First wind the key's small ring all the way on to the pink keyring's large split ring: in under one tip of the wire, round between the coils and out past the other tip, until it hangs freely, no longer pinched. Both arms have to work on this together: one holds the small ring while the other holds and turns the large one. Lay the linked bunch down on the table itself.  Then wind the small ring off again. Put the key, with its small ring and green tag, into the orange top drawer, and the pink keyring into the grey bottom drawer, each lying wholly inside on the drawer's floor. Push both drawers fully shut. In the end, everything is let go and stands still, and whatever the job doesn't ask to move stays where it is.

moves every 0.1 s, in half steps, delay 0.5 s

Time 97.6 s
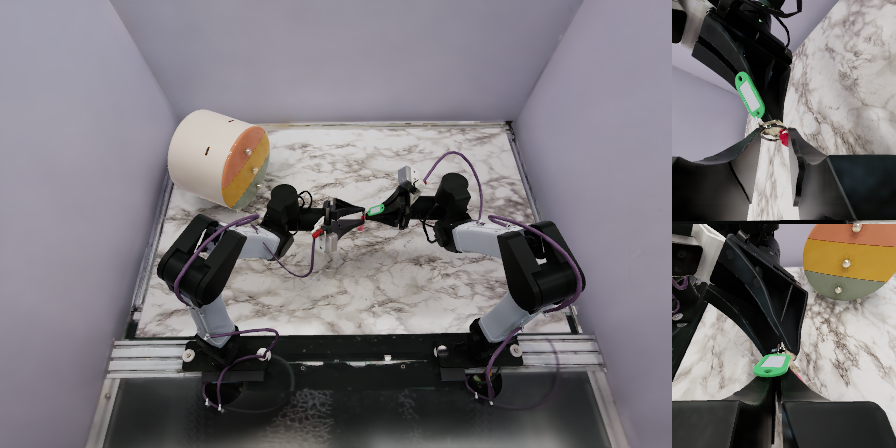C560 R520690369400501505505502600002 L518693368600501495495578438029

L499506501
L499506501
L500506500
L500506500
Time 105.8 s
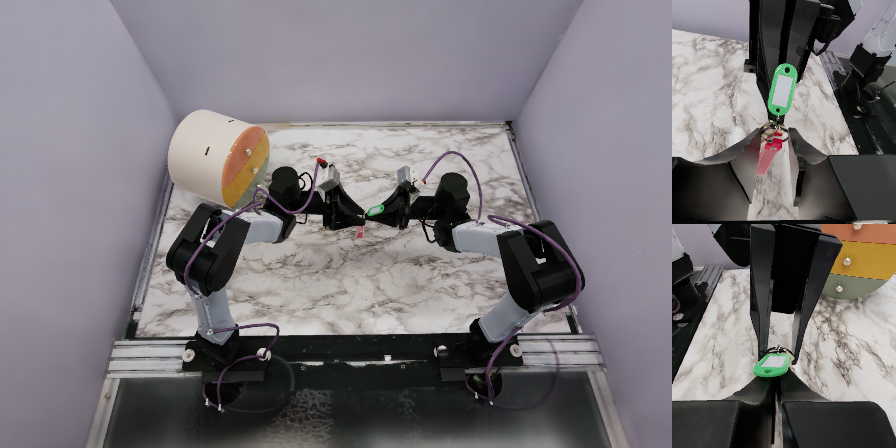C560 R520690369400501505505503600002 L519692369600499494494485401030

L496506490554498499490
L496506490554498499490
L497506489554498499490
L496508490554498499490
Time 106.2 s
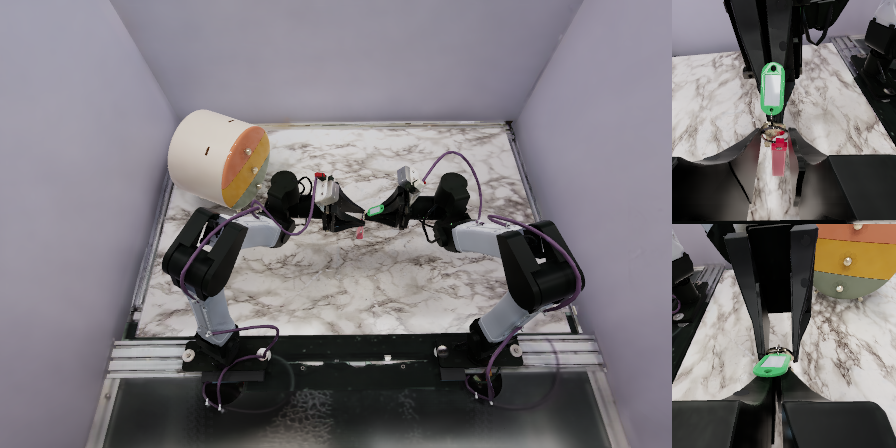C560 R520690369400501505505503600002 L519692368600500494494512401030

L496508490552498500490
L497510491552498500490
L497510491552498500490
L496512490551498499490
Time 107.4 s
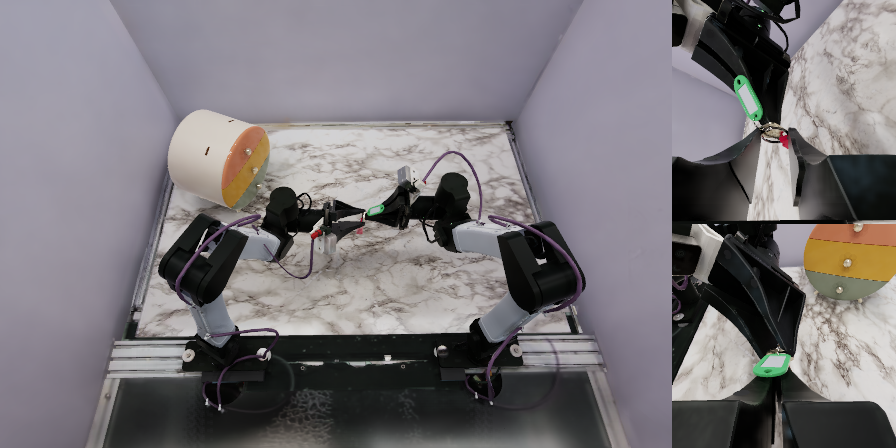C560 R520690369400501505505502600002 L518692367600500493496578438030

L496512496493498504490
L496512496493498504490
L497512494493500504490
L499512496494502503490
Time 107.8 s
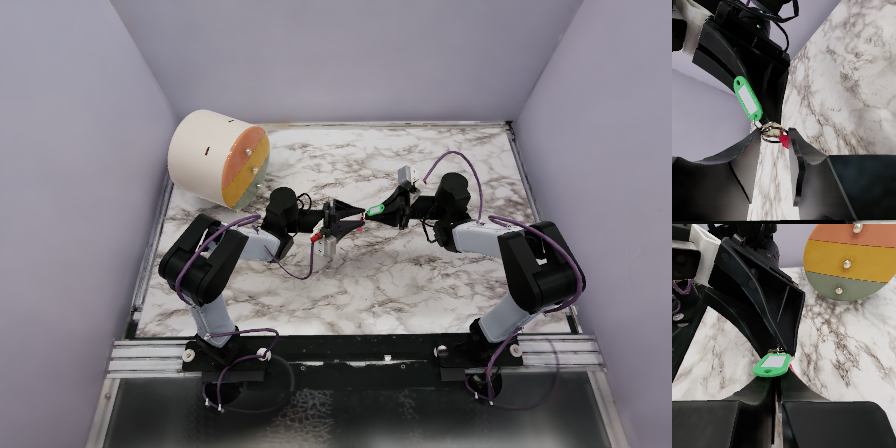C560 R520689369400501505505502600002 L519692367600500494496580440030

R500504503 L499512496494502503490
R500504503 L500512497494502503490
R500504503 L500512497494502503515
R500504503 L500510497494502503515
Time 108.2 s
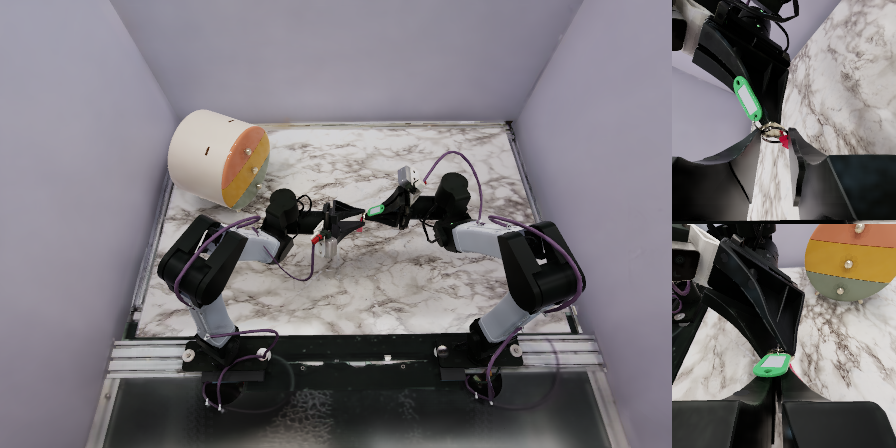C560 R520689368400501504504502600002 L519692367600500495497580440030

L500508497496502501513
L503496500
L501492501486500500500
L500492503470500501500
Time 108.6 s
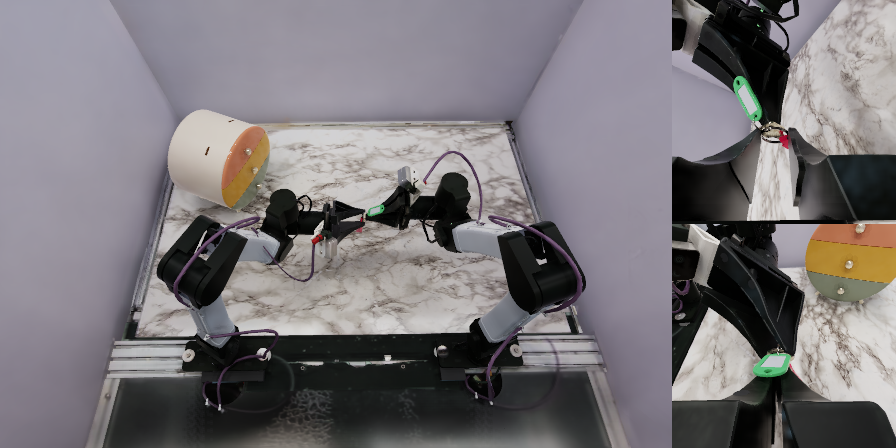C560 R520689368400501504504502600002 L518692366600500495497580440030

L498490504456500500500
L497488506449500501500
L497486508443500501500
L500484508443500501500
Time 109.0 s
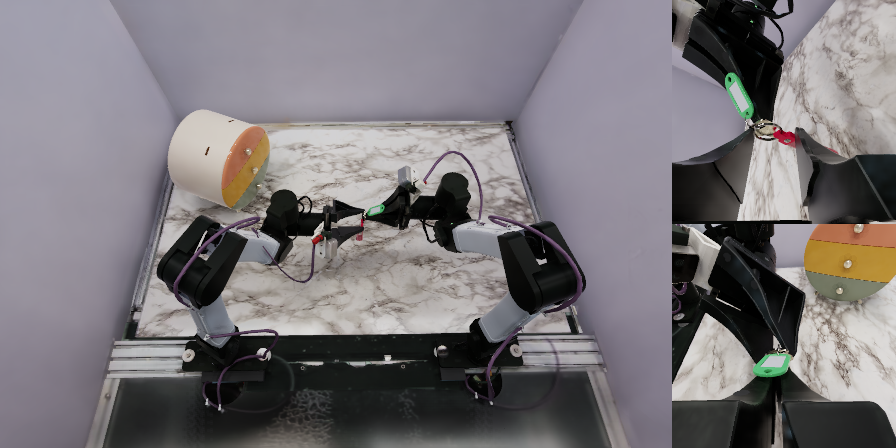C560 R520690369400501504504502600002 L518694366600502495496578437044

L501480507443502501500
L504476507445502500500
L505468511451502497500
L508464514452500496500
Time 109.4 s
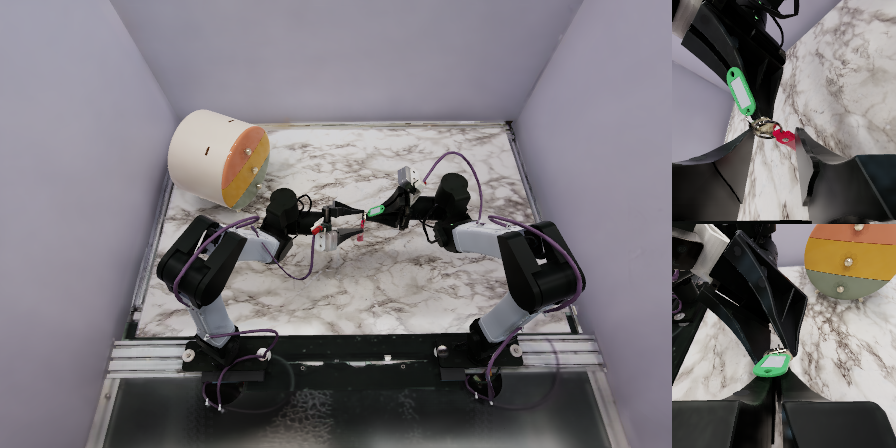C560 R520690369400501504504503600002 L518695366600502495495563422044

L507466516453500495500
L507466519455500496500
L507466519455500496500
L505464520455500496500
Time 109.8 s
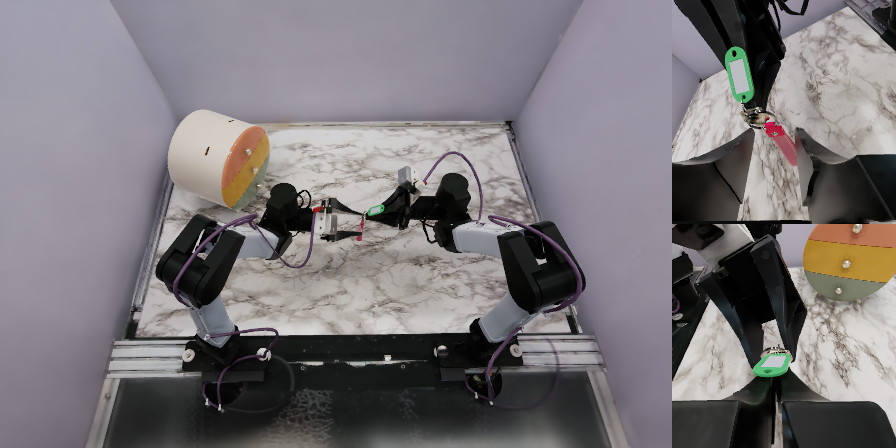C560 R520690369400501505505501600002 L517696365600504495494536407044

L507464519456500495500
L507468519455500496500
L507468519455500496500
L507466519458500496500
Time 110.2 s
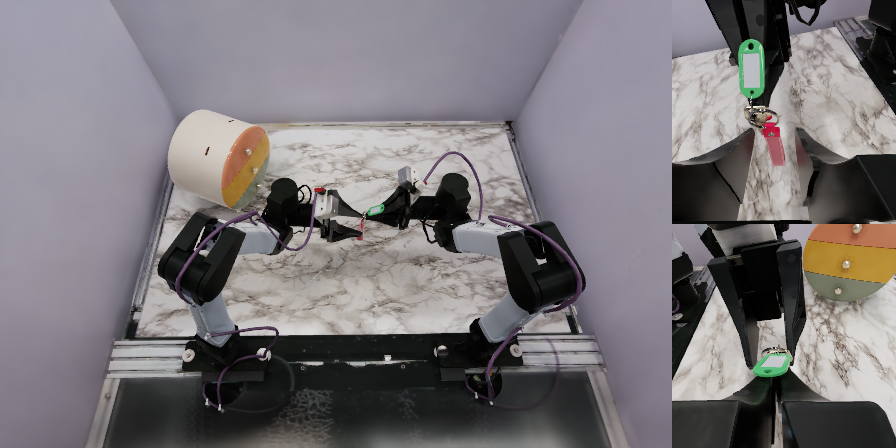C560 R520690369400501505505501600002 L517696366600503495494509401044

L505464520459498495500
L505466520459498495500
L505466520458498496500
L507466521459500495500
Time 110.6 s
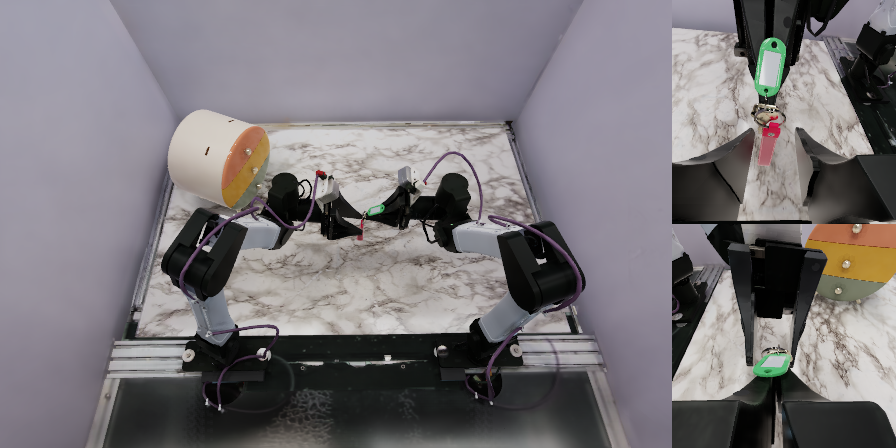C560 R520690369400501505505501600002 L517696367600503494495481402044

L509464521459500495500
L512466522461500493500
L511466520478500494500
L508464517493500493500
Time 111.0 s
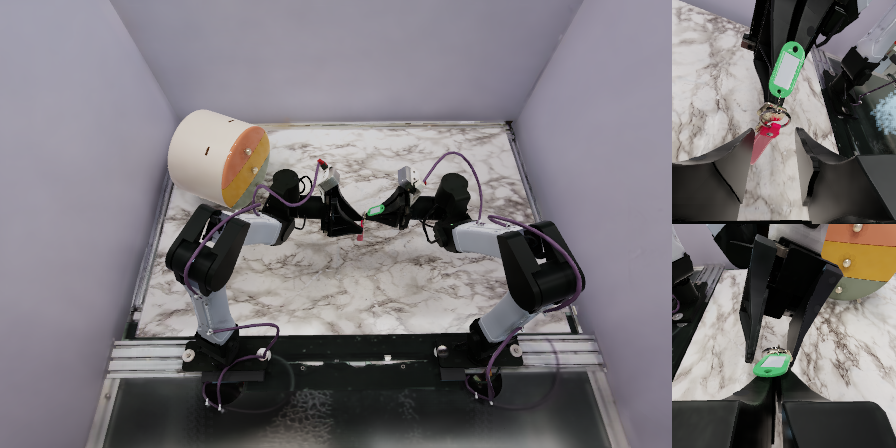C560 R520690369400501505505502600002 L517696367600503495497455411044

L507460516509500492500
L505460517516500491500
L507460519519500491500
L507462519519500491500
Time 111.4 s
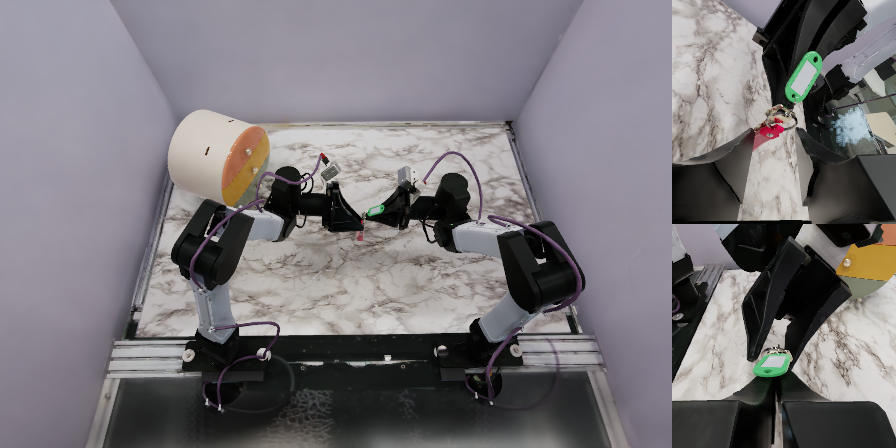C560 R520690369400501505505502600002 L518697368600503495499432427044

L505464517519500491500
L503476511516500493500
L501488504510500496500
L501496501
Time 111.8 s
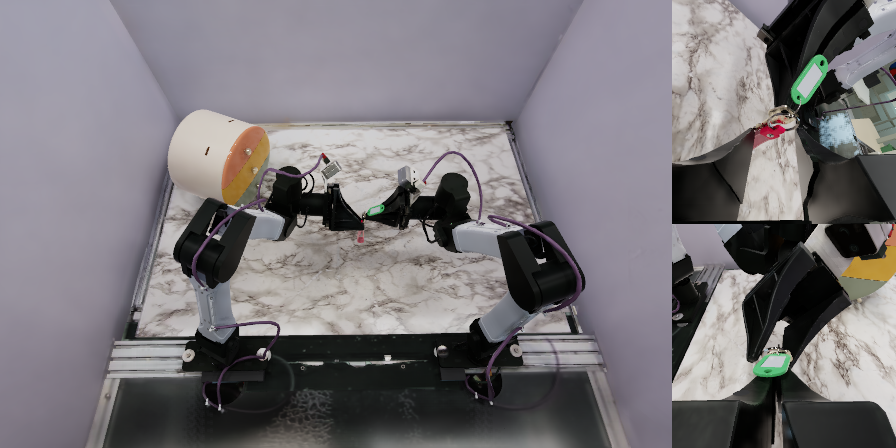C560 R520690369400501505505502600002 L518696368600503495499429430044

hold
hold
hold
hold
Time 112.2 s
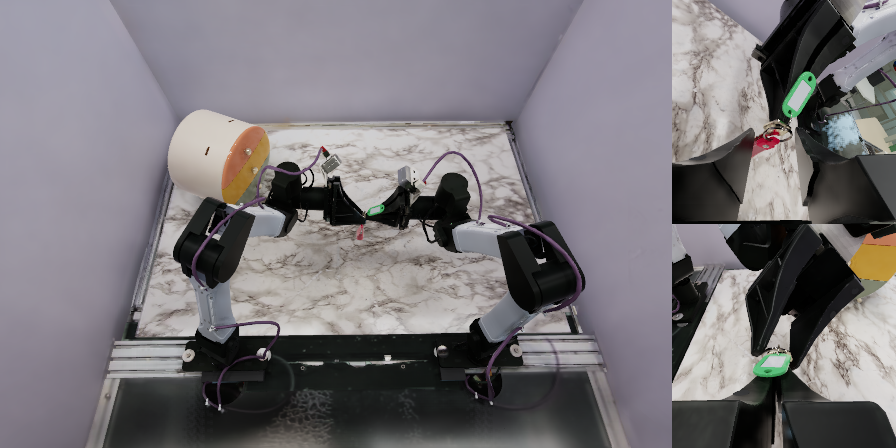C560 R520690369400501505505502600002 L519692370600500495496434425044

L500502497
L500502494
L500502494499500501492
L500502494499500501492
